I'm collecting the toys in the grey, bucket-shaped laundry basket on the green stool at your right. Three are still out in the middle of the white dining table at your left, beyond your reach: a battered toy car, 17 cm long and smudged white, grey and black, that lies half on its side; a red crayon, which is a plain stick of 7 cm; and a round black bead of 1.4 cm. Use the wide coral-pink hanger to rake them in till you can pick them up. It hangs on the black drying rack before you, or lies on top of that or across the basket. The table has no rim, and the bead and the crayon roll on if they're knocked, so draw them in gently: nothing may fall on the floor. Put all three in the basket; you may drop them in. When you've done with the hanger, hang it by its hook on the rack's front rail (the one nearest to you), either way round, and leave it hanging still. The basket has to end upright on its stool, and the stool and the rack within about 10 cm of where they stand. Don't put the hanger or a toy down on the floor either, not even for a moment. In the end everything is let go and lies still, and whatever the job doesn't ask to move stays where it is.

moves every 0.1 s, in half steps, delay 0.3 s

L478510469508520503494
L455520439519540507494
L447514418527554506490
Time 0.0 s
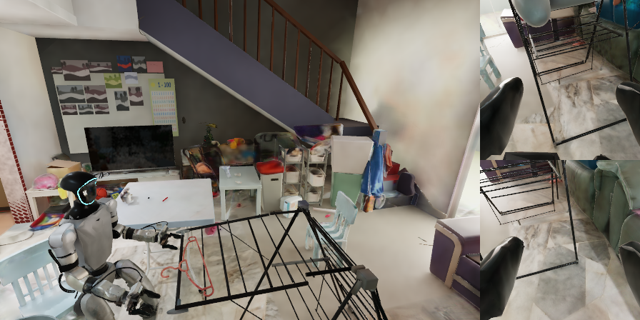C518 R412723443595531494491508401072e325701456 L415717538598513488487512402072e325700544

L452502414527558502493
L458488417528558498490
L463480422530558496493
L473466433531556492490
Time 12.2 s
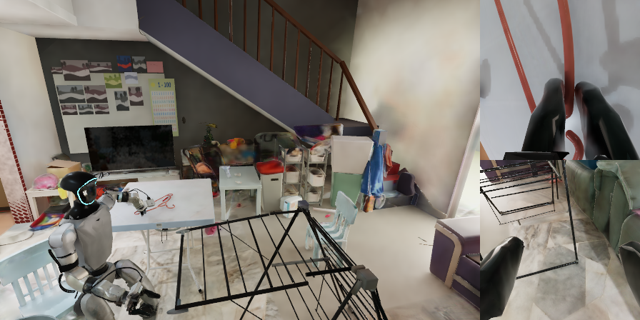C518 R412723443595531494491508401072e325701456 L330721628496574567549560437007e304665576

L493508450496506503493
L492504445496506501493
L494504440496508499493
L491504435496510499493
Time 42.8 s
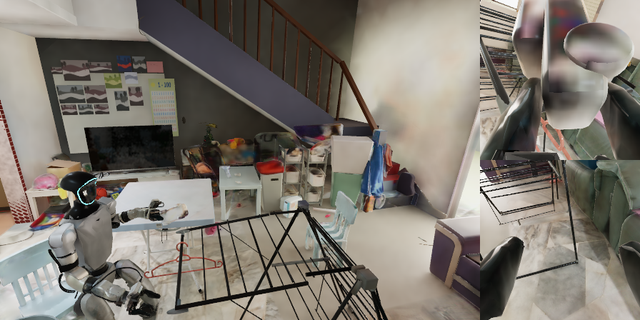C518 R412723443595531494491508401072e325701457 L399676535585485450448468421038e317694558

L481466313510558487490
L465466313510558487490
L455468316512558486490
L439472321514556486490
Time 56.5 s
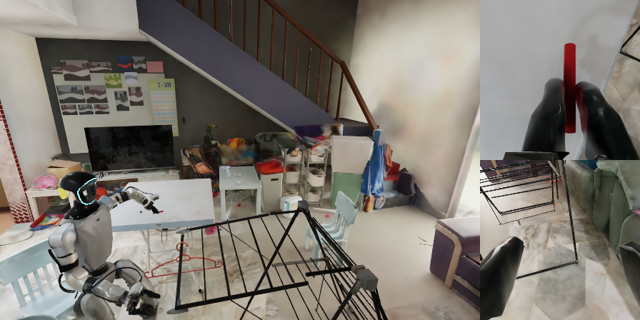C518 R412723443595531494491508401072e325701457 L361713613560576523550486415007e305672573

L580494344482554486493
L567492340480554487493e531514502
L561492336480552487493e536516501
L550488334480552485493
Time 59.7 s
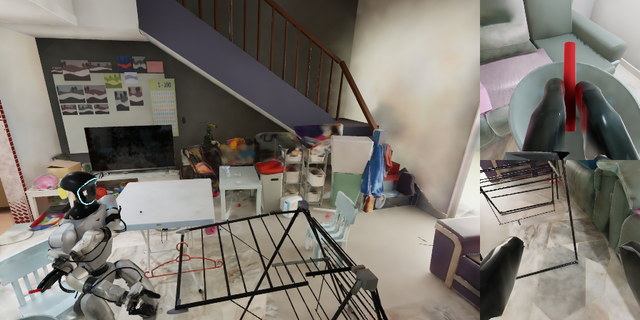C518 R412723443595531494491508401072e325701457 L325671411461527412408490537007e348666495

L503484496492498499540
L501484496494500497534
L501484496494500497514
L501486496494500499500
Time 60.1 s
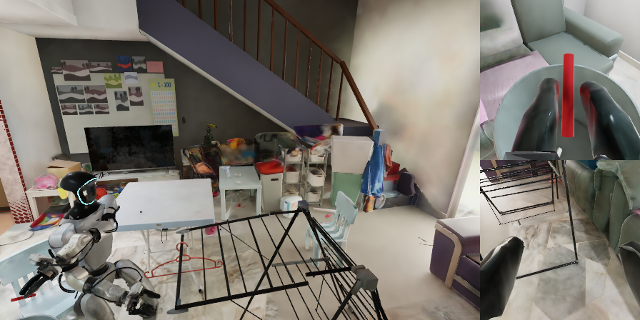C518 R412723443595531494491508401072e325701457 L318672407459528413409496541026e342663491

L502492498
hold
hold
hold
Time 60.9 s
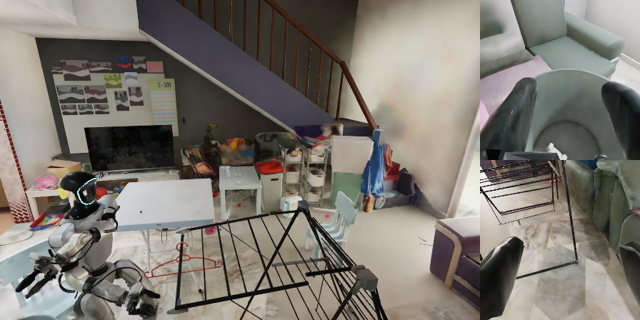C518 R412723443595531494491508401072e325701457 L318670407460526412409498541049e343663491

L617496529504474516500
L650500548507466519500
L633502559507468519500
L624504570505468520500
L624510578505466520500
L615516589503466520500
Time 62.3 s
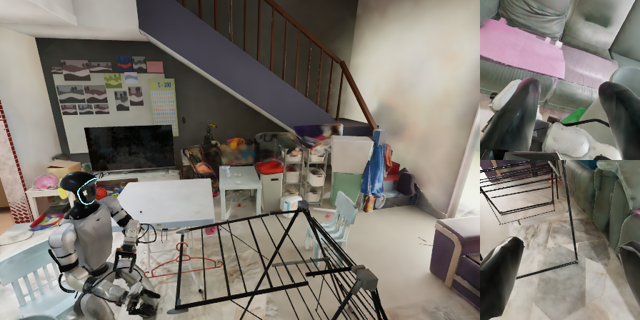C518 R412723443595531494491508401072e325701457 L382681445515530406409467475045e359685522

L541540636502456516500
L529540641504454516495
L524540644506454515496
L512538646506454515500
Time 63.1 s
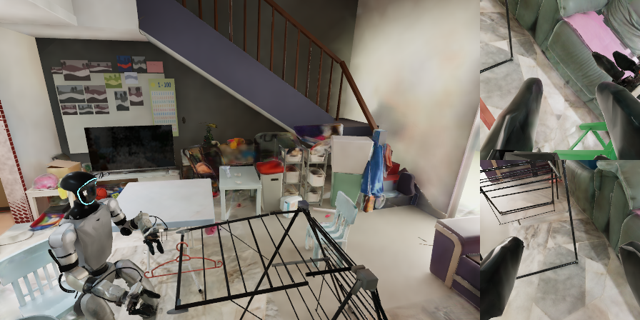C518 R412723443595531494491508401072e325701457 L399702500560546435453454424041e340696547

L476524655510450513500
L466518654510450513495
L460516655512448515495
L448512652512448515500
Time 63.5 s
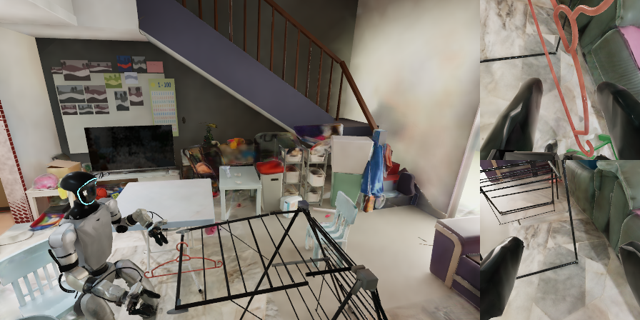C518 R412723443595531494491508401072e325701457 L398709525572555457481457412041e329697553

L442510651510448515500e443474530
L432508651510446515500e442470530
L429502647510446513500
L418500642508444513500
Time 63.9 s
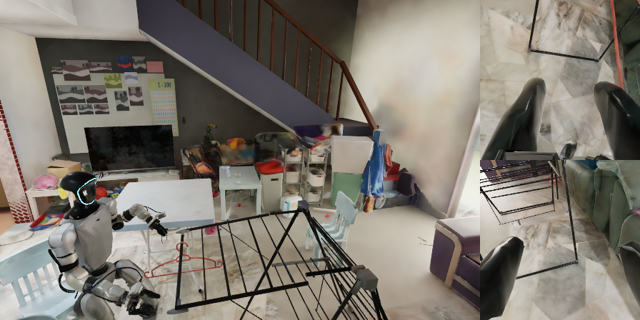C518 R412723443595531494491508401072e325701457 L391713553576564487514464408037e320695557

L410498641510444513500
L397496635508444513500
L391496632508442515500
L382494625508440515500
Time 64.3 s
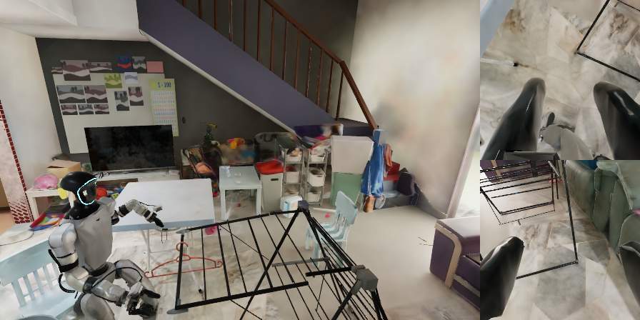C518 R412723443595531494491508401072e325701457 L376715582567572519550475417037e309690561

L375494618508440513500
L361494608506440513500
L352494603506438515500
L345492594506436517500
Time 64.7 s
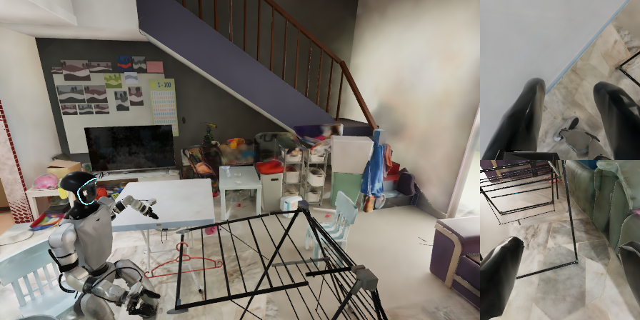C518 R412723443595531494491508401072e325701457 L358715604549576543577485439037e304686562

L342490586506434515500
L377510579506450511500
L414532578505464509500
L455528553503482508500
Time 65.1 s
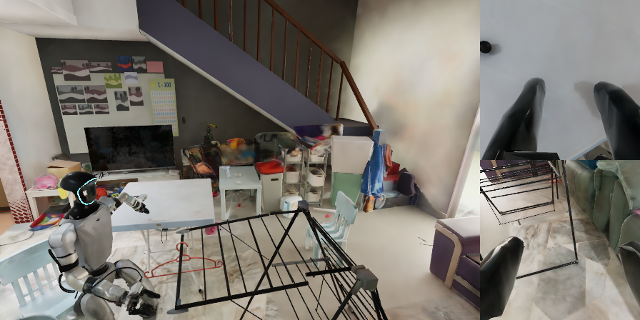C518 R412723443595531494491508401072e325701457 L334715621524578558595493470037e299683563

L471516526501492506500
L487502506
L493496505
L491494505
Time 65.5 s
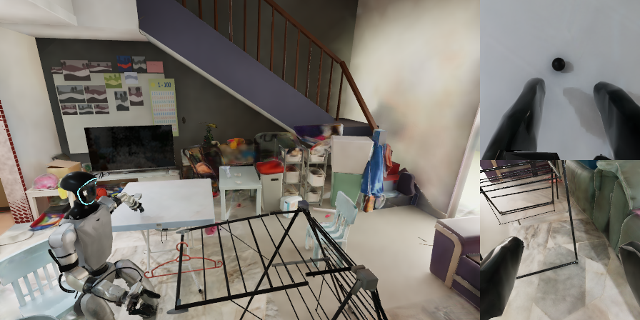C518 R412723443595531494491508401072e325701457 L321719632508577563599498490037e300681565

L491494505
L492496503
L496498501
hold
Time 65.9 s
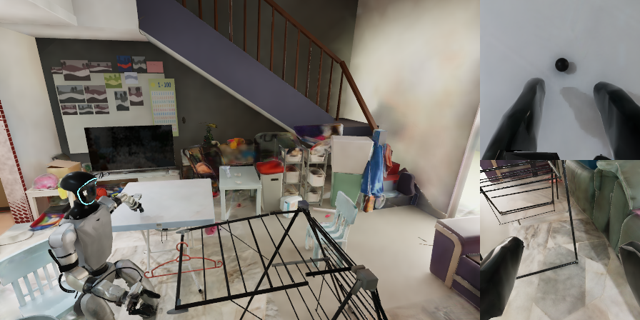C518 R412723443595531494491508401072e325701457 L321719632508577563599498490037e300680566

hold
L499518520
L499536538
L496542543
L494540529
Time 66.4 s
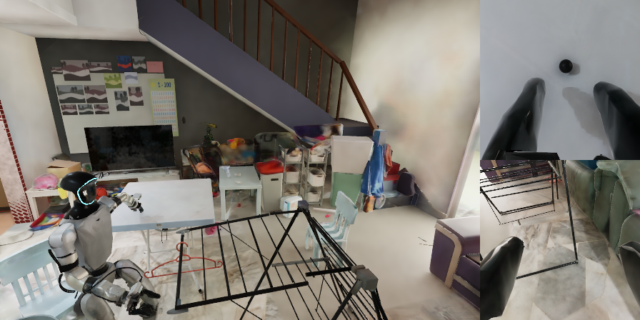C518 R412723443595531494491508401072e325701457 L320719633508577563599499490037e300680566

L494526513
L497514504
L500506500500500502463
L502504500500500500463
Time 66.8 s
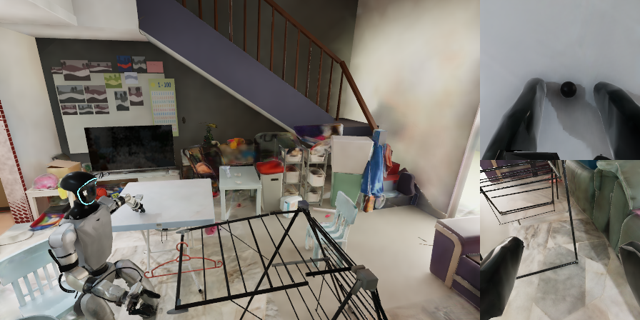C518 R412723443595531494491508401072e325701457 L320724638508577563599498490037e305678570

L504504497498500500478
L504504497498500500489
L504504497498500500489
L502504498498500500489
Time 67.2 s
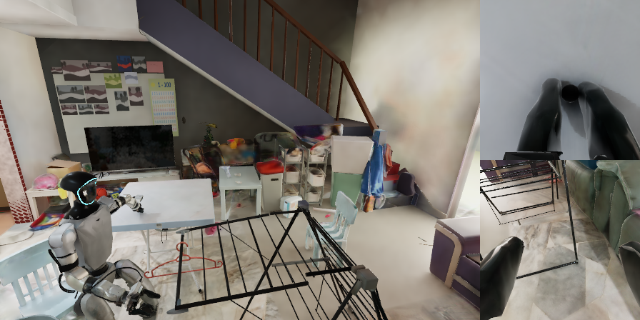C518 R412723443595531494491508401072e325701457 L319726639507577564600499490011e306678571

L502504498
L500504498
L500502498
L499502496
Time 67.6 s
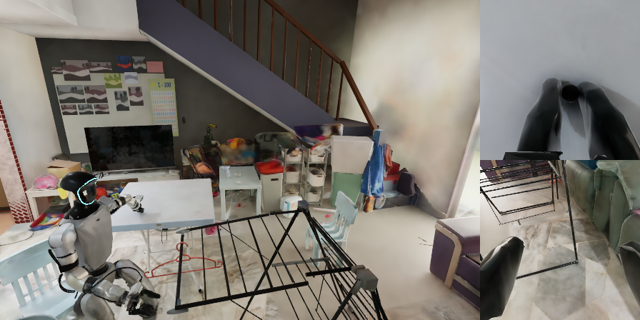C518 R412723443595531494491508401072e325701457 L320726640507577564600499490011e306678571

L499504496
L500502498
L500502498
hold
hold
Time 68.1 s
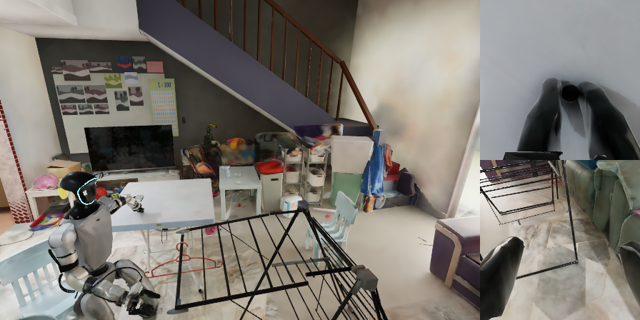C518 R412723443595531494491508401072e325701457 L320726639507577564600499490011e306678571

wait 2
L498468486
L496434472
L535418463501516496490
L580414467507534489490
L623438451504554487490
L641456439502564486490
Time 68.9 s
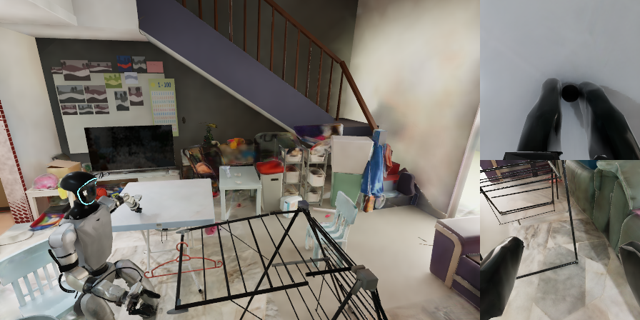C518 R412723443595531494491508401072e325701457 L318724636504579561600501491011e303678569

L651472421500568486490
L651480409498570486490
L645484396498568484490
L634490385494568487490
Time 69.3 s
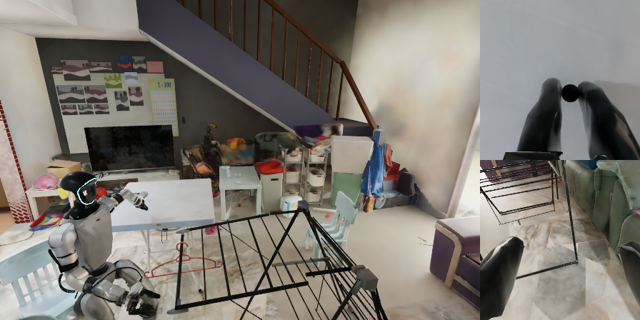C518 R412723443595531494491508401072e325701457 L334713627525578557594496466011e301678568

L624494372492566485490
L613498364490564487490
L601500355490562485490
L591502349488562485490
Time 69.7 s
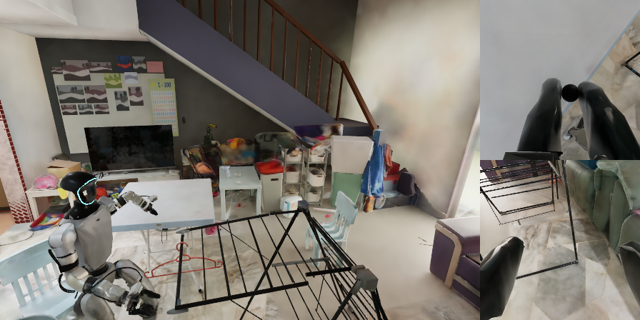C518 R412723443595531494491508401072e325701457 L359712609551577539572487432011e304680568

L580500342486560486490
L575496338484560486490
L562492332482558486490
L552492330482558486490
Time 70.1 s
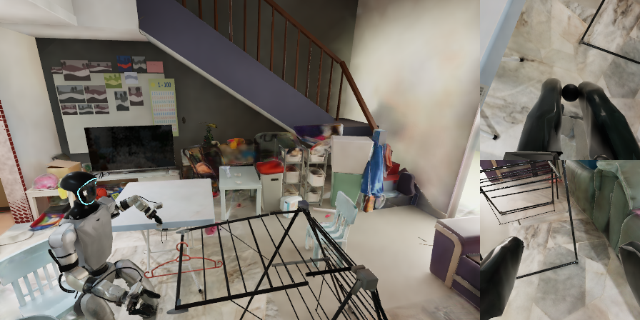C518 R412723443595531494491508401072e325701457 L377714581565575508537477410011e310684567

L541486327482558484490
L535480328482558484490
L529472329482558484490
L523466327482558484490
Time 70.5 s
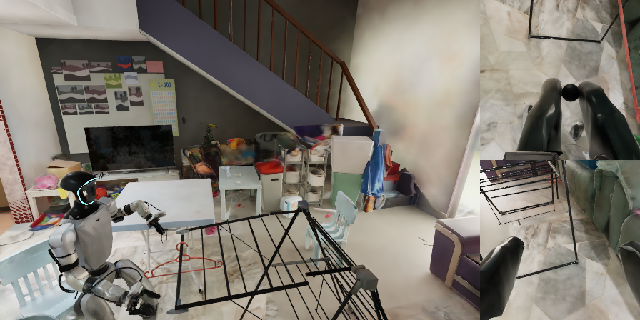C518 R412723443595531494491508401072e325701457 L386714556568571480507467406011e317688566

L511462329484558484490
L503458330484556484490
L494452333486556484490
L488450334486556484490e582496451
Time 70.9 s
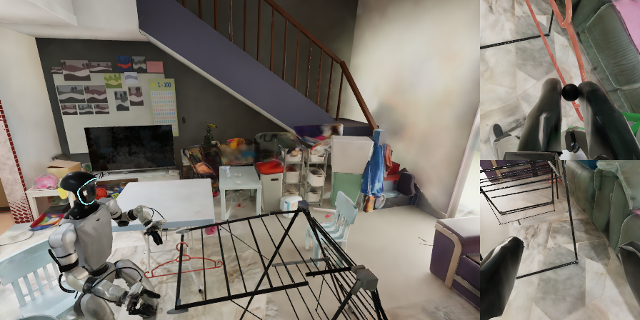C518 R412723443595531494491508401072e325701457 L392709523559559446468456416011e329692560

L478446337488556484490
L472442340488554484490
L462438342489554481490
L455438347491552481490
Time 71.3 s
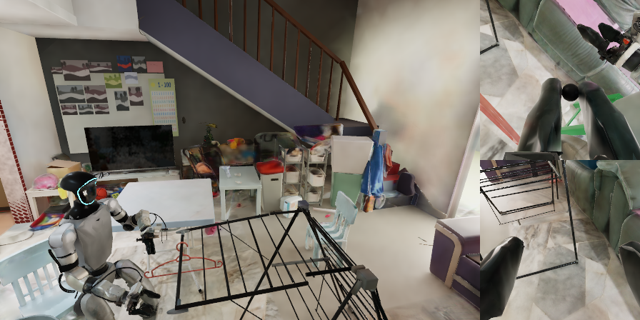C518 R412723443595531494491508401072e325701457 L390701494542549423438454437011e343693551

L443440350493550481490
L438440353495548480490
L426444359497546480490
L421448363499544478490
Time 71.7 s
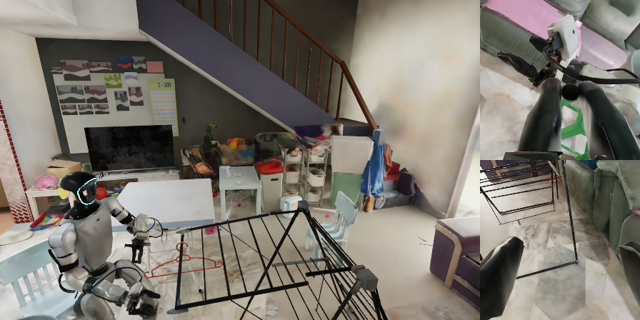C518 R412723443595531494491508401072e325701457 L384692470521541412419457460011e355690540

L408456371499542478490
L401458376499542476490
L389466384499540476490
L384470391498538474490
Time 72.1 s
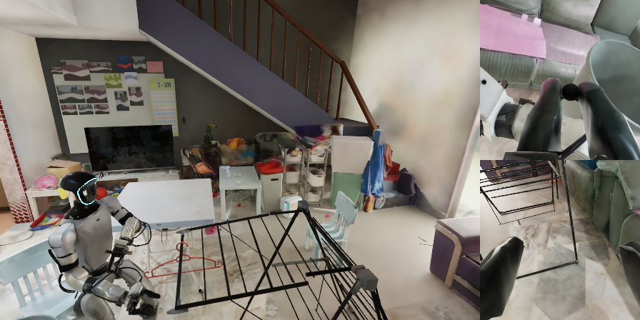C518 R412723443595531494491508401072e325701457 L369682442495539408406467491011e362680520

L374480402498536474490
L369486411496536472490
L363498426496536470490
L362506436494536471490
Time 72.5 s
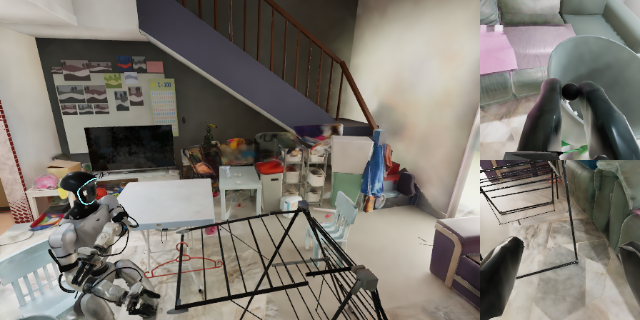C518 R412723443595531494491508401072e325701457 L350677424478541412403478513011e359669505

L420504460493522481490
L477498479493506493490
L513488490494498501540
L503488494494500499540
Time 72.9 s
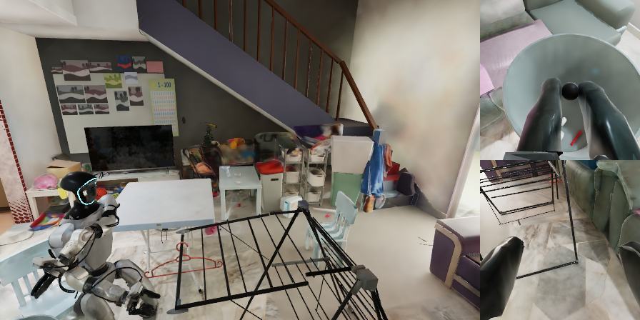C518 R412723443595531494491508401072e325701457 L320677411463547420408496540011e345658491

L503488496496500499540
L501488496494500499521
L499490496496500499508
L500492498
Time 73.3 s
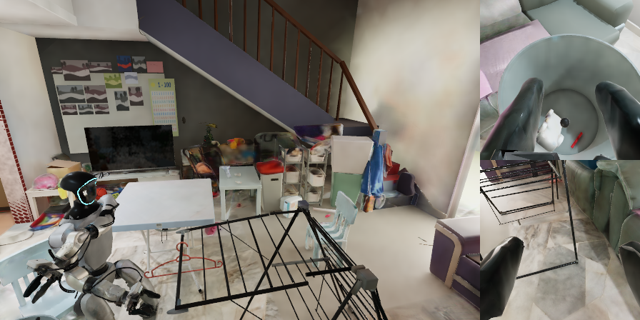C518 R412723443595531494491508401072e325701457 L319678409463547420409497540046e342656489

L502498498
hold
hold
hold
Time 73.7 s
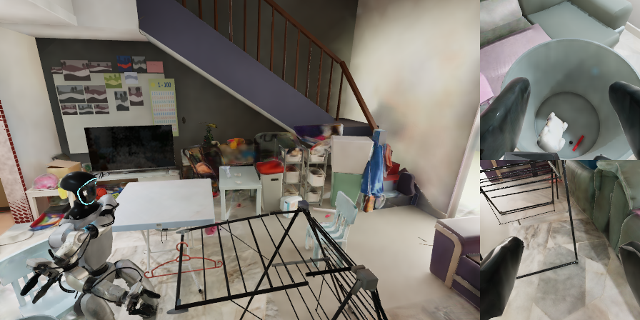C518 R412723443595531494491508401072e325701457 L319677409463546419409498541061e342656489

hold
hold
hold
hold
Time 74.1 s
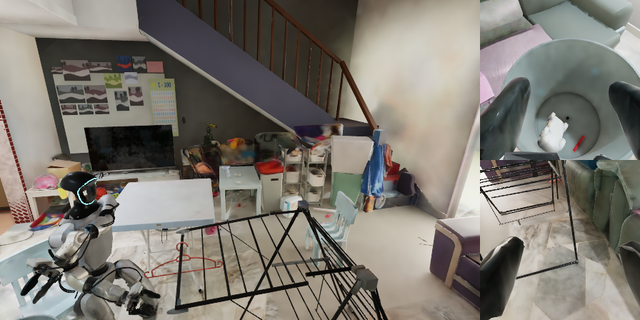C518 R412723443595531494491508401072e325701457 L319677409463546419409498540061e342656489

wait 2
L539496523500494500500
L579492544500486500500
L601494561502480498507
L587496565503484494507
L582492566502484498508
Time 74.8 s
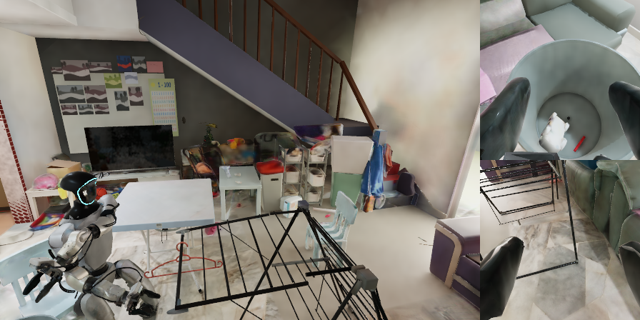C518 R412723443595531494491508401072e325701457 L325676410466545417407497537061e345658491

L585490565502484500505
L550492542500492502500
L515492518
L490494501
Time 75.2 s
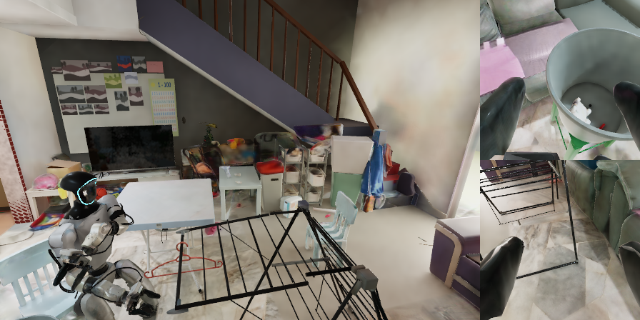C518 R412723443595531494491508401072e325701457 L345675421479546414403499523070e358663500

L490496501
L492496501
L492496501
L494498501
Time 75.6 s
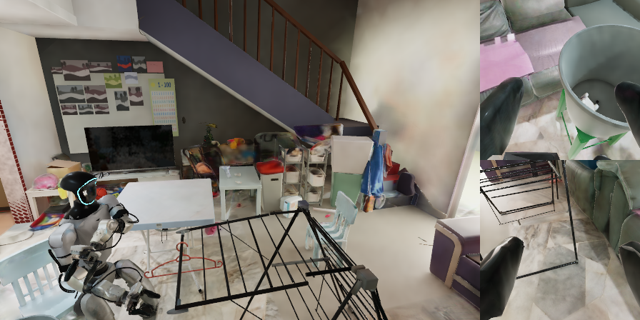C518 R412723443595531494491508401072e325701457 L350675424482546413402500520071e361665504

L496498501
hold
hold
hold
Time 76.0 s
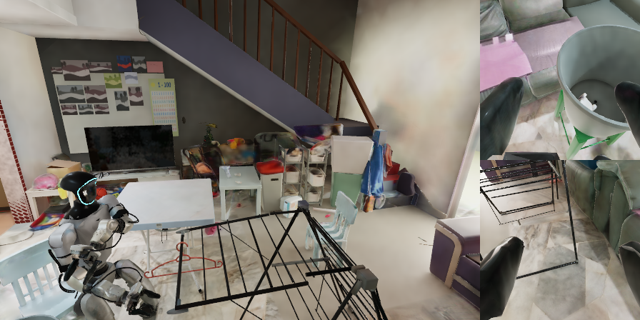C518 R412723443595531494491508401072e325701457 L349674425481546413402499520071e361665504

hold
hold
hold
hold
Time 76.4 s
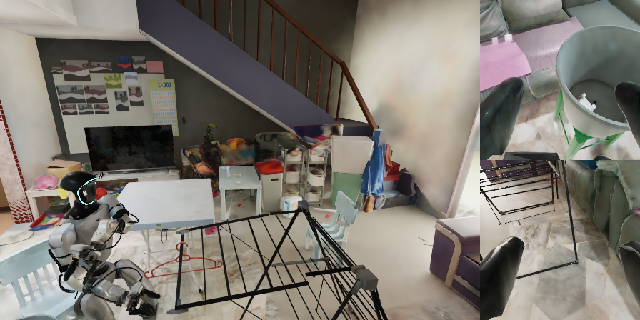C518 R412723443595531494491508401072e325701457 L349674425481546413402498521071e361665504

hold
hold
hold
hold
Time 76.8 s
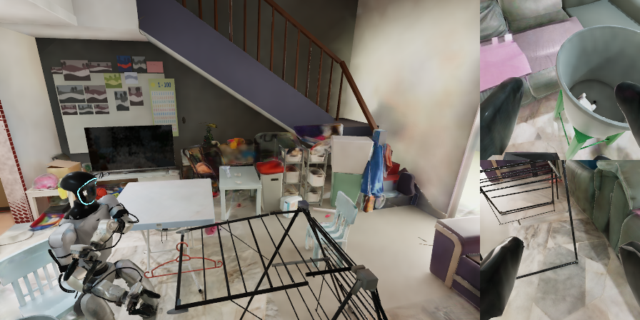C518 R412723443595531494491508401072e325701457 L349674425481546413402498521071e361665504

hold
hold
hold
hold
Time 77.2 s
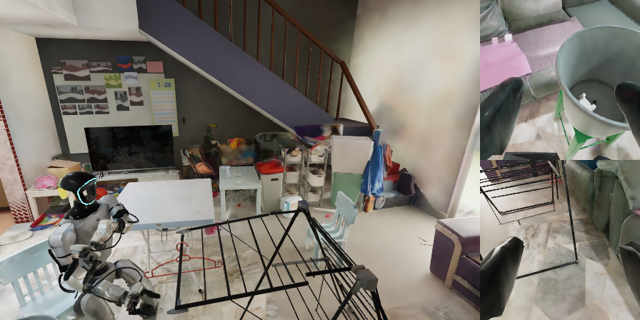C518 R412723443595531494491508401072e325701457 L349674425481546413402498521071e361665504

done
